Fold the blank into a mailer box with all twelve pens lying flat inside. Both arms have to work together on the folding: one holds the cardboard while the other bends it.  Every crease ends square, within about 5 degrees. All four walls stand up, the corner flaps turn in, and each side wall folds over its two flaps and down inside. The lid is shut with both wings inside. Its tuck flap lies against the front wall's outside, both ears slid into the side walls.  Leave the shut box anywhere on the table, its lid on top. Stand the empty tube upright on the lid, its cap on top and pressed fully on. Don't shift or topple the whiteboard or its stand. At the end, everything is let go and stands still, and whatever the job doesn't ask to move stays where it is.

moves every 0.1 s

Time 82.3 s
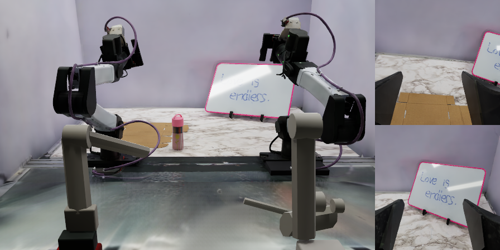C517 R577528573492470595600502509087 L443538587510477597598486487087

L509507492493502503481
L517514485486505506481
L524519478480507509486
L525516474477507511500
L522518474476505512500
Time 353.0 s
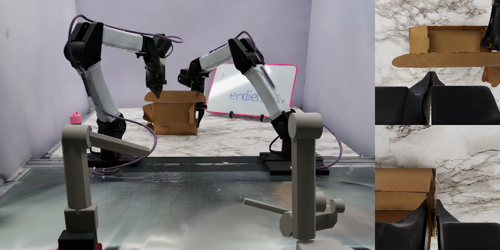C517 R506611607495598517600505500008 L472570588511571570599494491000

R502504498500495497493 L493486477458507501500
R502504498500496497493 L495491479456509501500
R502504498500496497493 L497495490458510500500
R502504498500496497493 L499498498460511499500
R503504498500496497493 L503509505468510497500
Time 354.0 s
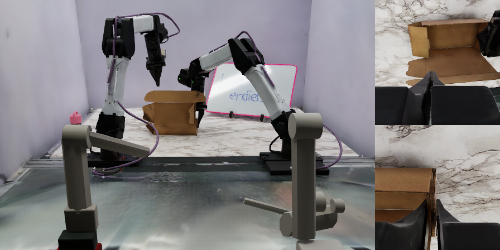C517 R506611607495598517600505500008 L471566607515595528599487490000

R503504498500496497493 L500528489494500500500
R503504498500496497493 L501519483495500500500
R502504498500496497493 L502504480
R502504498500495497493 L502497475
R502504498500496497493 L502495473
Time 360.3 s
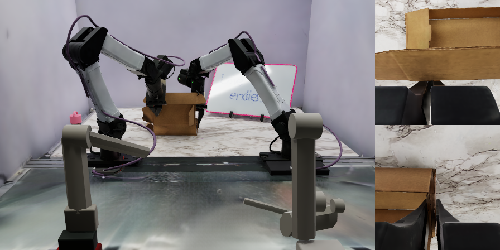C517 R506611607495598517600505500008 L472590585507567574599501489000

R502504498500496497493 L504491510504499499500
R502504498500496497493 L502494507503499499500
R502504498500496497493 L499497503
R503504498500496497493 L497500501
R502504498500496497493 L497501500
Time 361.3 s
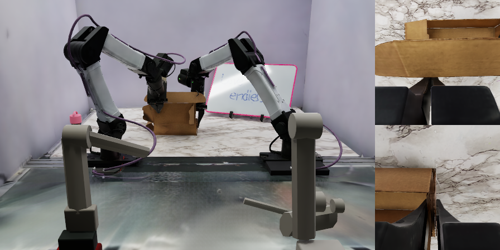C517 R506611607495598517600505500008 L472588587508564577599500490000

R503504498500496497493 L499501498
R502504498500496497493 L499501498
R502504498500496497493 L499501498
R502504498500496497493 L499497489495500500500
R502504498500496497493 L499492480491500499500
R502504498500496497493 L497476475483502498500
R502504498500496497493 L495462474477503497500
R502504498500496497493 L495456480471504496500
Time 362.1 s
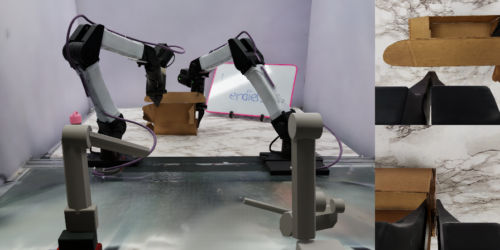C517 R506611607495598517600505500008 L472577586509570571599498490000

R503504498500496497493 L491461482466504497500
R503504498500496497493 L491476487461506498540
R503504498500496497493 L492486489459509499540
R502504498500496497493 L494494497459511498540
R502504498500496497493 L496497504461512496540
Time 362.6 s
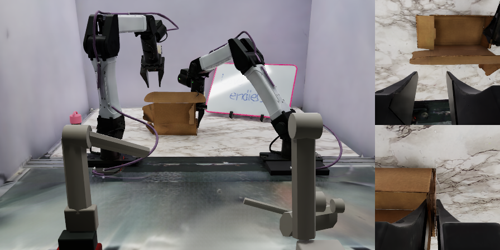C517 R506611607495598517600505500008 L467562595511589544599492493048

R502504498500496497493 L499506511466511495540
R502504498500496497493 L500511514472509495528
R502504498500496497493 L501513516476508495506
R502504498500496497493 L503509508482507495500
R503504498500496497493 L504517507489505495500
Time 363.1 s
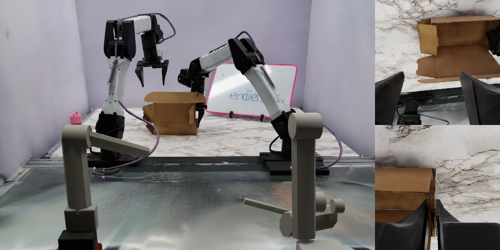C517 R506611607495598517600505500008 L465566610514597521599488490082

R503504498500496497493 L505527503493503496500
R502504498500496497493 L507530505496502495500
R502504498500496497493 L506540506495501496500
R502504498500496497493 L505547505493501496500
R502504498500496497493 L504546501492502496500
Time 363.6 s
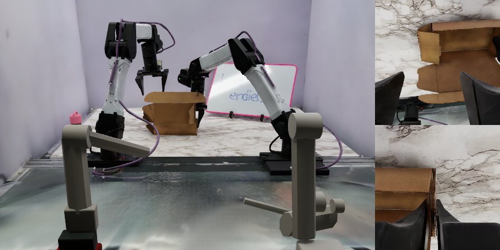C517 R506611607495598517600505500008 L465577612514598517599488491082

R502504498500496497493 L504548498491502496500
R503504498500496497493 L505548495491502496500
R503504498500496497493 L505542494493502496500
R502504498500496497493 L508545499496500495500
R502504498500496497493 L510546505501498495500
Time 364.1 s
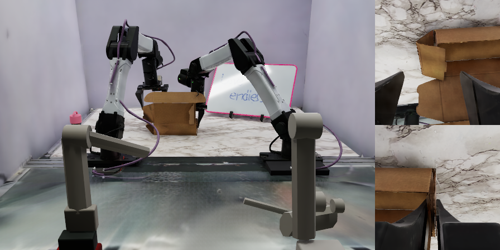C517 R506611607495598517600505500008 L464592612513599511599488491082

R502504498500496497493 L511542508503497494500
R503504498500496497493 L508539494497499496500
R502504498500496497493 L505534482492500498500
R502504498501496497493 L503529473488501499500
R502504498500496497493 L509522475489501499500
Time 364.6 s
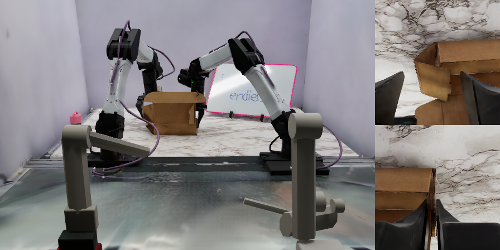C517 R506611607495598517600505500008 L464603611513599510599488492082

R503504498500496497493 L516515481492501498500
R503504498500496497493 L519508486494501497500
R502504498500496497493 L521504486494501497500
R502504498500496497493 L520502487494500497500
R502504498500496497493 L519500488494500497500
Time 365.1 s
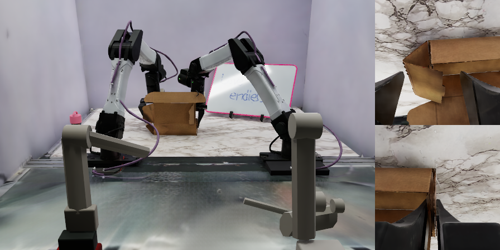C517 R506611607495598517600505500008 L467605610513599508599488492082

R502504498500496497493 L519499489495499497500
R502504498500496497493 L520498489494500498500
R502504498500496497493 L517499488494500498500
R502504498500496497493 L516500488494500498500
R502504498500496497493 L516501487494500498500
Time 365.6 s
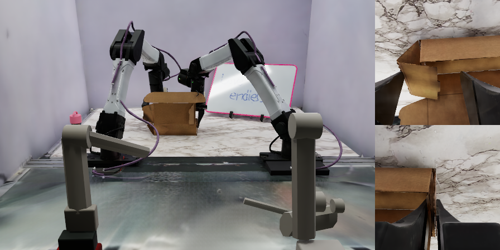C517 R506611607495598517600505500008 L471603610513599509599488492082

R502504498500496497493 L515502488494500498500
R503504498501496497493 L516502487494500498500
R502504498500496497493 L515503487494500498500
R503504498500496497493 L514504488494500498500
R503504498500496497493 L514504488493500497500
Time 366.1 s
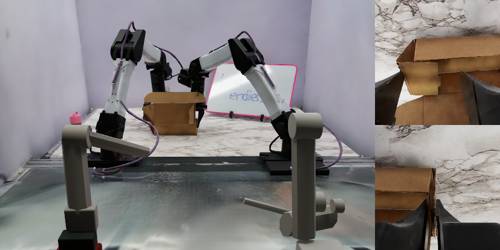C517 R506611607495598517600505500008 L473603610513599509599488492082

R502504498500496497493 L513504488493500497500
R502504498500496497493 L511505487493500497500
R502504498500496497493 L511505488494500497500
R503504498500496497493 L511505488494500497500
R502504498500496497493 L511505487494500497500
R502504498500496497493 L510505488494500497500
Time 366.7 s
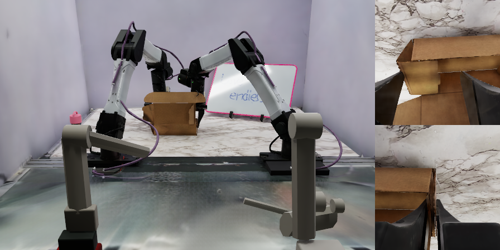C517 R506611607495598517600505500008 L474602610513599509599488492082

R502504498500496497493 L509505488494500497500
R502504498500496497493 L507505489494500498500
R503504498501496497493 L505506490495500498500
R503504498500496497493 L503506490495500499500
R503504498500496497493 L501507490495500499500
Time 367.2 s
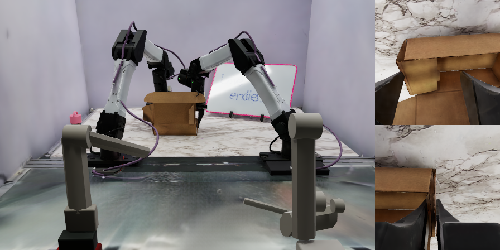C517 R506611607495598517600505500008 L476602610514599509599486492083

R502504498500496497493 L500507491495500499500
R502504498500496497493 L500507491495500500500
R502504498501496497493 L500507491495500500500
R502504498500496497493 L499507490495500500500
R503504498500496497493 L498508491495500501500
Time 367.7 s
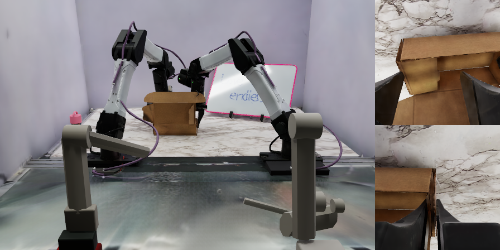C517 R506611607495598517600505500008 L477601610517598508598484492083

R502504498500496497493 L496508491495500501500
R502504498500496497493 L495508491495500502500
R502504498500496497493 L493508491495500503500
R502504498500496497493 L493508491496500503500
R503504498500496497493 L493509491495500503500
R503504498500496497493 L495504494496500503500
R502504498500496497493 L498499498496500503500
R502504498500496497493 L494493497496500503500
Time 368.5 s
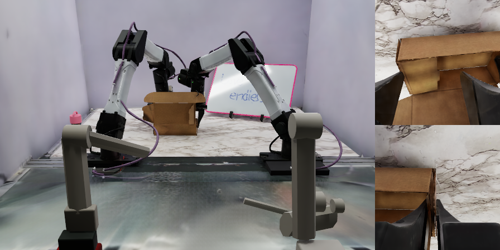C517 R506611607495598517600505500008 L477602610517598506598484492083

R502504498500496497493 L491487495496500503500
R503504498500496497493 L486489492499500506490
R502504498500496497493 L481492492502500510490
R502504498500496497493 L476493499506500513478
R502504498500496497493 L471494503507500514485
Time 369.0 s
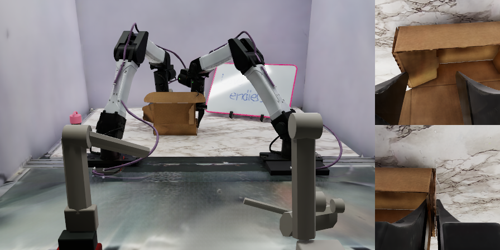C517 R506611607495598517600505500008 L476603606513599499599487493064

R503504498500496497493 L472490507508500512489
R502504498501496497493 L475493507507500509500
R502504498500496497493 L476496507507500508500
R502504498500496497493 L477498507507500508500
R503504498500496497493 L478499507507500507500
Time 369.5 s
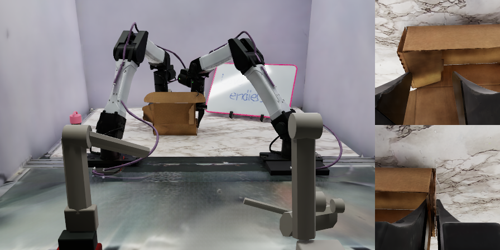C517 R506611607495598517600505500008 L475603606509600501599491493059

R502504498500496497493 L479502506506501506500
R502504498501496497493 L479505505505500505500
R502504498500496497493 L480507505504501505500
R503504498500496497493 L480508505503500505500
R503504498500496497493 L480508505503500505500
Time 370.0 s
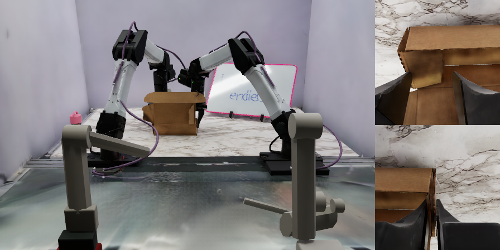C517 R506611607495598517600505500008 L474603606509600503599491493059

R503504498500496497493 L480508505503500505500
R502504498500496497493 L480508505503501505500
R502504498501496497493 L481508505503501505500
R502504498500495497493 L482508505503501505500
R502504498500496497493 L482508505503501505500
R503504498500496497493 L482508505503501505500
R502504498500496497493 L482508505503501505500
R503504498500496497493 L482508505502501505500
R502504498500496497493 L482508505502501505500
R502504498501496497493 L482508505502501505500
R502504498500496497493 L482508505502501505500
R503504498500496497493 L482508505502501505500
R503504498500496497493 L482508505502501505500
R502504498501496497493 L491502503502501505500
R502504498500496497493 L499496500502501505500
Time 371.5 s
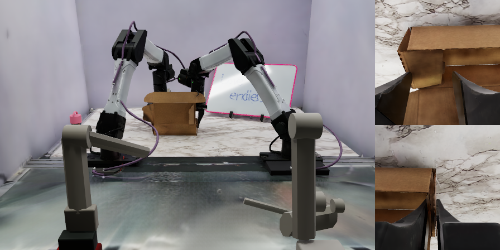C517 R506611607495598517600505500008 L474603606509600503599491493059

R502504498500496497493 L498489501502501505500
R502504498500496497493 L495483503503500505500
R503504498500496497493 L488483507502500505500
R502504498500496497493 L482483512503500505500
R503504498500496497493 L479485515504500504500
